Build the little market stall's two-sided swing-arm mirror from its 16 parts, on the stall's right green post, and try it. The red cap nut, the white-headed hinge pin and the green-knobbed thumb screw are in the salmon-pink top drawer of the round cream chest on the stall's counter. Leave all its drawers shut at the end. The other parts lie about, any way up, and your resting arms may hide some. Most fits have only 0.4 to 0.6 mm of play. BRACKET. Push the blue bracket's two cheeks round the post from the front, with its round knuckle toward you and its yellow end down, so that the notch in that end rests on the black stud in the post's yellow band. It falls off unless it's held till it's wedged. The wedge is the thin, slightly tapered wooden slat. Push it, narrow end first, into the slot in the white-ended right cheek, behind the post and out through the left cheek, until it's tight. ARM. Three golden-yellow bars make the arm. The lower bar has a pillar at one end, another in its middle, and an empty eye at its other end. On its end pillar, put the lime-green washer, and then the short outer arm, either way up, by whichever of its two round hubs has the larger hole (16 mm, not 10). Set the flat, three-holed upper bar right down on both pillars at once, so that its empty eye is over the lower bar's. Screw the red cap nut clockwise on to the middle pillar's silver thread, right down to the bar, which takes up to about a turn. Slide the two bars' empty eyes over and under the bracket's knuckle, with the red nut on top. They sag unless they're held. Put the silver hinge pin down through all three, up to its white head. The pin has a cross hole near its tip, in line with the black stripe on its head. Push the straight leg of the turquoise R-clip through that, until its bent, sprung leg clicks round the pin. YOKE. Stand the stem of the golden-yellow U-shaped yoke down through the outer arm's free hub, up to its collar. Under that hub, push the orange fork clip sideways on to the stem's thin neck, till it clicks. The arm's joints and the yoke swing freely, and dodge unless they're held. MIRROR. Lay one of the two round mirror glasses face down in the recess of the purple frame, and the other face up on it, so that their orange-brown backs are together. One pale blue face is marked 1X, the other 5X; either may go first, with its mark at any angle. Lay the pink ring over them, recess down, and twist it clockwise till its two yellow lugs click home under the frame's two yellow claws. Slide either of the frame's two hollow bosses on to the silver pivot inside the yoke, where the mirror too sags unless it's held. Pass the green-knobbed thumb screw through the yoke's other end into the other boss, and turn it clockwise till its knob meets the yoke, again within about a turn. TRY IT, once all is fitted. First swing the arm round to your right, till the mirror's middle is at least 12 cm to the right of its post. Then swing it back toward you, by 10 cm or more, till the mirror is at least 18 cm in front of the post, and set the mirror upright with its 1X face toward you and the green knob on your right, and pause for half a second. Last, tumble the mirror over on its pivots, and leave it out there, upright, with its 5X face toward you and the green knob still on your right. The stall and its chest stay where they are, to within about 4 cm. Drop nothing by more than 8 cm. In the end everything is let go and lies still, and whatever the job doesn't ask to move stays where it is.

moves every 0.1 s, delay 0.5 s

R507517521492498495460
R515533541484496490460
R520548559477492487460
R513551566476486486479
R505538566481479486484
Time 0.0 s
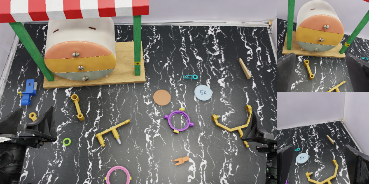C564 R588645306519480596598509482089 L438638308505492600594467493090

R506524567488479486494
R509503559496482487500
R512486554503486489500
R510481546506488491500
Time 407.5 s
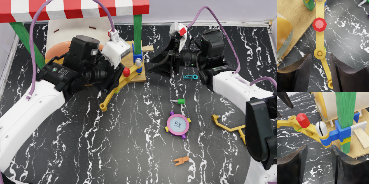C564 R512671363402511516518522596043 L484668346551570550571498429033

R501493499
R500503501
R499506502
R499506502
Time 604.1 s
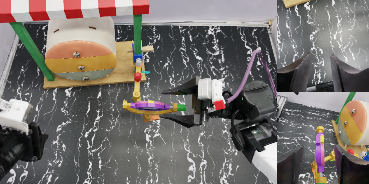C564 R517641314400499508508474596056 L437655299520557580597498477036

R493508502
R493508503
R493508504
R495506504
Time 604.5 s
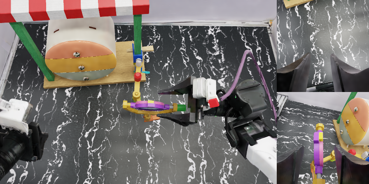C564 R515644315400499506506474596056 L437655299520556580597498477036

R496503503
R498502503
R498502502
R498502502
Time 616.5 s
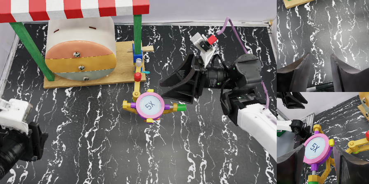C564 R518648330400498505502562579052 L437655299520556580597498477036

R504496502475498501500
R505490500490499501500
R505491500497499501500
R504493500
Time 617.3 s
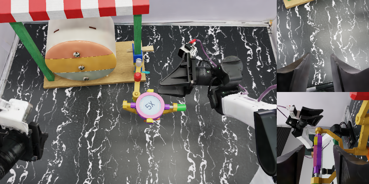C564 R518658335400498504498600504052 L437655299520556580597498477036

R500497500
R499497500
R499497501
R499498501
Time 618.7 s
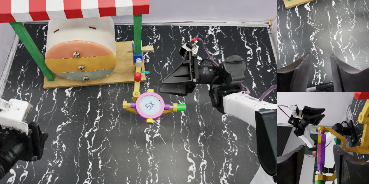C564 R519656336400497503497600505052 L437655299520556580597498477036

R493506492497502499500
R494505491
R494505491
R493505489
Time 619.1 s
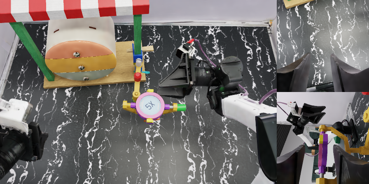C564 R516656332400498501498600505052 L437655299520556580597498477036

R493505489
R493505490
R495506492
R497506495
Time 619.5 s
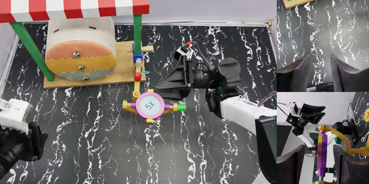C564 R515656331400498502498600505052 L437655299520556580597498477036

R498506496
R498506496
R498506496
R498505496
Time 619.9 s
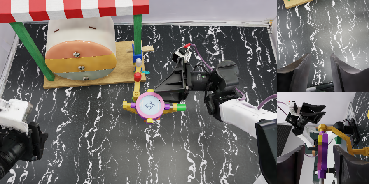C564 R513656329400498502498600505052 L437655299520556580597498477036

R499503497
R499501499
hold
hold
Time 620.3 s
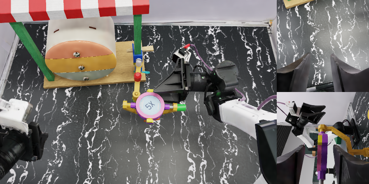C564 R513656328400498503498600504052 L437655299520556580597498477036

hold
hold
R500499500500500501460
R500499500500500501460
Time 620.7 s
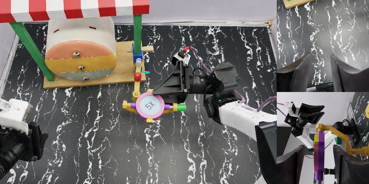C564 R512657328400499503499600503052 L437655299520556580597498477036

R500499500500500501467
R500500500500500500491
R500500500500500500492
R500500500500500500492
R500499500507500500490
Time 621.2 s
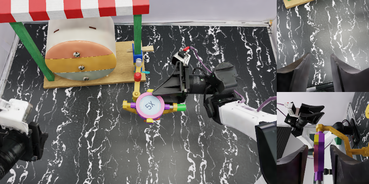C564 R512657328400498503499600503016 L437655299520556580597498477036

R500499500515500500490
R501495499525501500490
R501491499535501500490
R501490498540501500490
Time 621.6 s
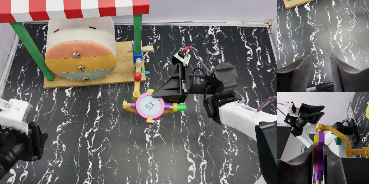C564 R512657328400498503498600504016 L437655299520556580597498477036

R501490498542501499490
R500490497542500499490
R500491496543500499490
R500491495543500499490
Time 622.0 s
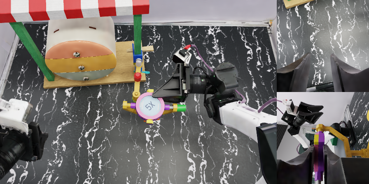C564 R512656327400498504498599515016 L437655299520556580597498477036

R500492495543500499490
R500494494542501499490
R500495493542501499490
R500496492541502499490
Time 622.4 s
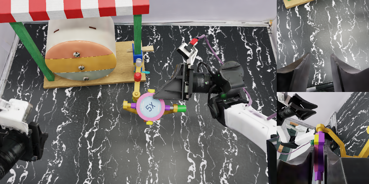C564 R513652326400497504500584555016 L437655299520556580597498477036

R501497492541502499490
R501498491540502499490
R501499491539502499490
R500500492533501499490
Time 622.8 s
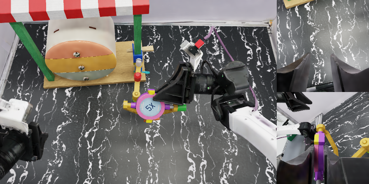C564 R513649324400497503500560580016 L437655299520556580597498477036

R500500493526501499490
R500501496517500499490
R500501499510500499490
R500501500505500499490
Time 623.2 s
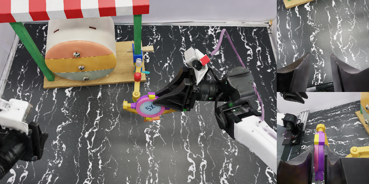C564 R513647320400497503502521598016 L437655299520556580597498477036

R501501501503500499490
hold
hold
hold
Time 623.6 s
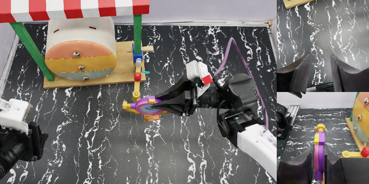C564 R512647318400497503503500600016 L437655299520556580597498477036

hold
hold
hold
hold
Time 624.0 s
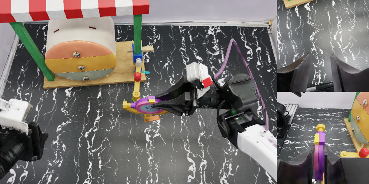C564 R512647318400497503503498600016 L437655299520556580597498477036

R500500500498500500537
R500498499497500500537
R501498500497500500531
R501497500
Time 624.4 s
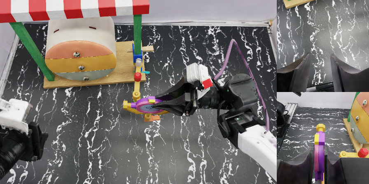C564 R513647318400497503503497600016 L437655299520556580597498477036

R504493501
R506489500
R510483500
R514478500
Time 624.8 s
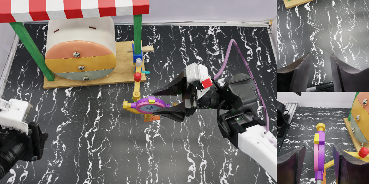C564 R513648318400498503503498600052 L437655299520556580597498477036

R517474501500500502500
R517475500
R518477498498500501500
R520477498
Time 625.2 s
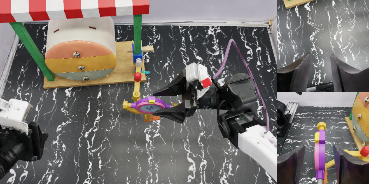C564 R513647317400499503503500600052 L437655299520556580597498477036

R528479496498504500500
R534482495498507500500
R539491490497514497500
R542500485495520494500
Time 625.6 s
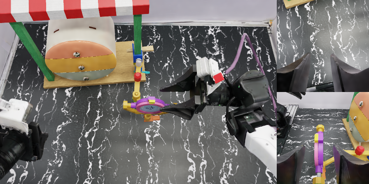C564 R518642318400497504504499600052 L437655299520556580597498477036

R543514481492525491500
R544525482490529490500
R545534486487531489500
R546539489485533488500
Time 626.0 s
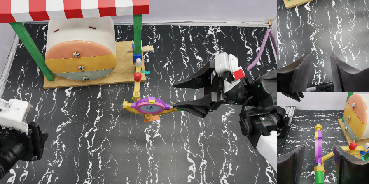C564 R526635318401497510510497599052 L437655299520556580597498477036

R533535495486524491500
R519526499490514494500
R508517504493506497500
R505509505496503499500
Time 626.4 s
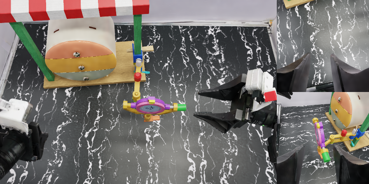C564 R540631308407503537536493593052 L437655299520556580597498477036

R503504505
R502502505
R501500505
R501500504
